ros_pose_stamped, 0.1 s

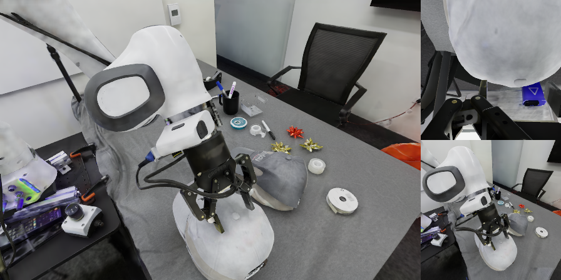R 398 -572 246, 1 -56 -83, 100 -1 2, 70. Camera 265 -715 617, 40 63 -67, 81 -58 -6
pose: {position: {x: 0.3976, y: -0.5722, z: 0.2461}, orientation: {x: 0.681, y: 0.670, z: -0.203, w: 0.214}}
gripper: {position: 0.0697}

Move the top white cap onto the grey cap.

pose: {position: {x: 0.3979, y: -0.5701, z: 0.2479}, orientation: {x: 0.682, y: 0.670, z: -0.201, w: 0.214}}
gripper: {position: 0.0689}
